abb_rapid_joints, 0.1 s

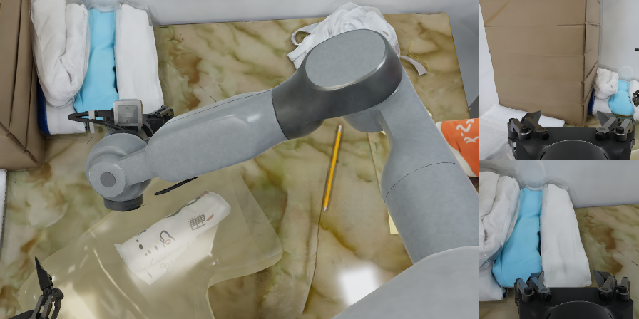R joints 11 71 -76 79 128 23 73, 625 -95 65, 61 -28 -74, -48 -88 -6, 80. L joints 97 -74 -34 -130 -10 18 1, 420 214 206, 96 -14 -25, -15 -99 -2, 89. Camera 119 -5 1056, 30 -18 -94, -52 -85 0
T_ROB_R: MoveAbsJ [10.7,71.1,-76.4,78.6,127.7,22.7,72.6], vmax, fine, tool0;
T_ROB_R: g_MoveTo 80.2;
T_ROB_L: MoveAbsJ [97.4,-74.1,-34.1,-130.0,-10.3,18.1,1.5], vmax, fine, tool0;
T_ROB_L: g_MoveTo 89.4;

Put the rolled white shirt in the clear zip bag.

T_ROB_R: MoveAbsJ [8.6,72.0,-76.6,73.1,128.0,21.0,68.7], vmax, fine, tool0;
T_ROB_R: g_MoveTo 81.2;
